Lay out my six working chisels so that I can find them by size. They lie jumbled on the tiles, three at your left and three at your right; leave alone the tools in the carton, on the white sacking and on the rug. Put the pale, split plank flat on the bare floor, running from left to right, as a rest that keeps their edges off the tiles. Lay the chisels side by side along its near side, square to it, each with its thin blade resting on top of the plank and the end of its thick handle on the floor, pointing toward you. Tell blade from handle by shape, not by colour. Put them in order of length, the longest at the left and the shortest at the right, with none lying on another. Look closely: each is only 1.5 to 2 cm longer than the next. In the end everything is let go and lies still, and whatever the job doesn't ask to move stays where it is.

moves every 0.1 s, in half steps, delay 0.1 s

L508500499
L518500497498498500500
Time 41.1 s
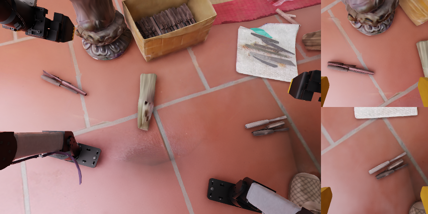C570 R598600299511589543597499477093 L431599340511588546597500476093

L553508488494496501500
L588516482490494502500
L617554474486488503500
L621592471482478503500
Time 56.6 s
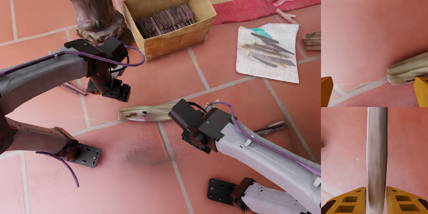C570 R533658281513598514586496450017 L457658318500600502599500483084

R333496478520462496490 L392490530513382504500
R331504476520458496490 L390500533513382504500
R329510477520456498490 L390510531511382506500
R335516478518458501490 L394520534512386508500
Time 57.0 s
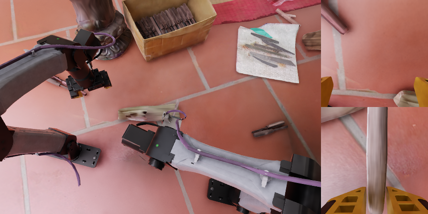C570 R505658274510597524597496475017 L440658323497600503589502545084

R337520479519456503490 L401526537514390510500
R376516488517466503490 L426526530510418508500
R410512498513476504490 L449518524510442508500
R450508507511488502490 L475506517509468506500
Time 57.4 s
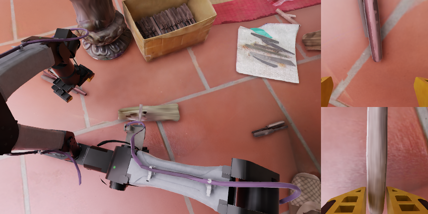C570 R483661268505595531600496496017 L426663326492600502555503584084

R468504512509494502490 L484500513507484505500
R476506511507496503490 L489500508505492505500
R477508508507496503490 L489500506503496506500
R477508508507496503490 L491498504503496506500
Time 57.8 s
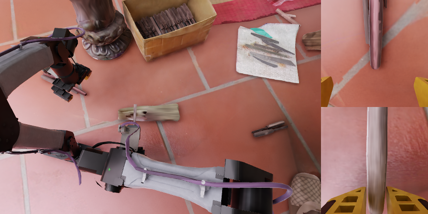C570 R481661269504595532600496499017 L425663328491600504547501588084

R477508508507498503490 L491498504503498506500
R479506506 L491498504
R484502503 L494498501
R490500500 L496498501
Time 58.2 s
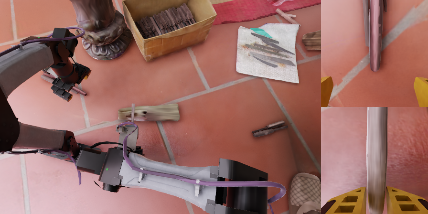C570 R479662270503594534600496500017 L424663328490599505546501589084

R494498499
hold
hold
hold
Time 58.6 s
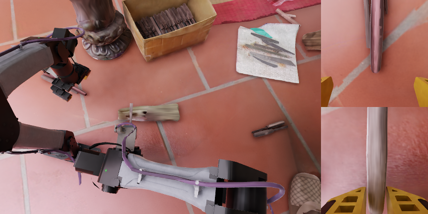C570 R478662270502594535600498500017 L424663328489599505546501589084

hold
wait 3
R504506499496500501490 L500504500500500498460
R504512499 L500512502499500496460
R504528497490500500490 L503526504497500492478
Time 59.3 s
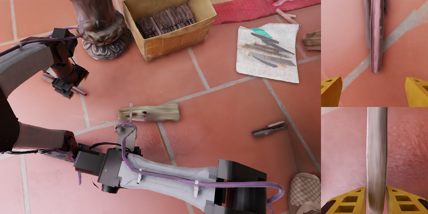C570 R478662270502594535600498500017 L424663328489599505545501589055

R508542497486500499490 L507540505494502487500
R511556494483500497490 L509552504494504487500
R513564492485500497490 L513560502494506487500
R515560495487500498490 L515550503496506489500
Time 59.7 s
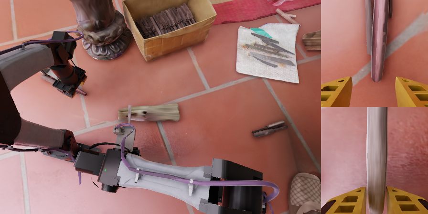C570 R477666269501594533600499501017 L422669328491600502544502590043

R514552497489500498490 L514540508498506490500
R512542498492500499490 L514532510501504492500
R512536498492500499490 L511530506501504492500
R514532497493500497490 L513524502499504492500
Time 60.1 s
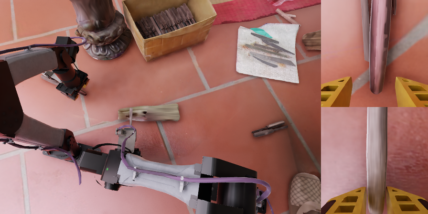C570 R477671269501595531600498501017 L423674329492600502544501590043

R516528499493500497490 L513520502497504492500
R518524499493502497490 L513514502497504492500
R518520499493502495490 L512512500497504492500
R518518499493502495490 L512510498497504492500
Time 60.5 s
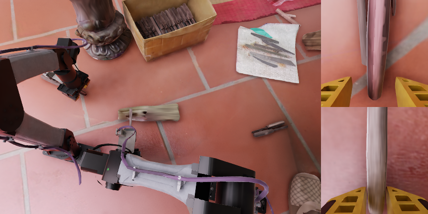C570 R477673269501595531600499502017 L423675329492600503544501590043

R518518499493502495490 L511510496497504492500
R516516499493502497490 L509510496495504495500
R516514497493500497490 L508508497
R512510498493500497490 L504504497
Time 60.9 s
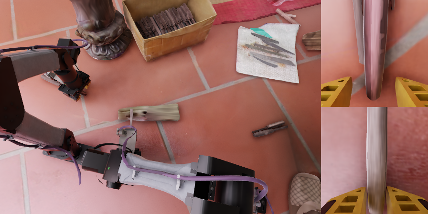C570 R478674269501595530600498501017 L424677329495600502545501589043

R506504497
hold
hold
hold
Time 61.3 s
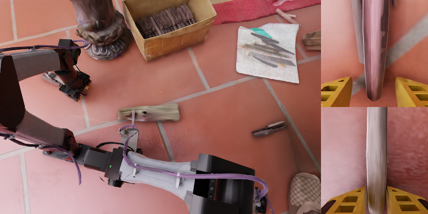C570 R479675269502596528600498501017 L424677329495600501546501589043

hold
hold
R500498500502500500514 L500498502502500500460
R500498500502500500507 L500498502502500500460
L500498502502500500481
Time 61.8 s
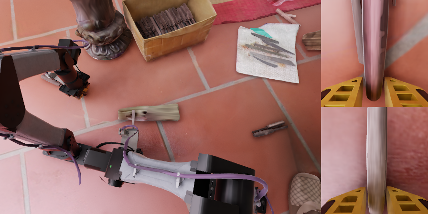C570 R479675269502596528600497501022 L424677329495600501546501589018

L500498500500500500484
L500498502500500500484
L500498500500500500484
hold
R500486502 L500486502
R500474502 L500474500
R500434502 L500434500
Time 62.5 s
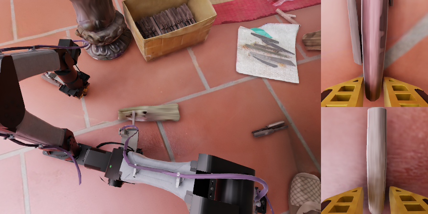C570 R479675269502596528600497501024 L424677328495600501546501589017

R500394502 L500394502
R518374507500506502500 L512384500502504502490
R541370511499510504500 L524398485500508502490
R599404518496524503500 L555444455492518503490
